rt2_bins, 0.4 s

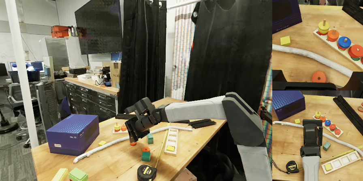R 507 52 37, 77 2 -64, 3 -100 0, 46. Camera 66 440 447, 71 -66 -25, -69 -73 -4

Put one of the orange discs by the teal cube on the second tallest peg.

0 131 128 119 128 128 126 96
